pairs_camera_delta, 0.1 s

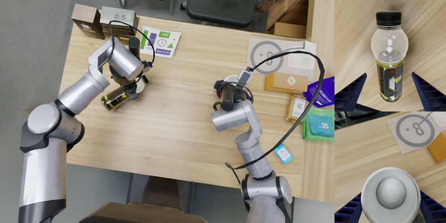R 284 -112 833, 29 -50 82, 89 45 -4, 90. L -180 -104 845, -12 17 98, 55 83 -8, 91. Camera 908, 0 -11 -99

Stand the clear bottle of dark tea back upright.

R: rotation rx=+0.0 ry=+0.1 rz=+0.0 grip=-40 | L: position x=-5 y=+10 z=+39 rotation rx=-0.3 ry=-0.2 rz=-0.2 grip=+1
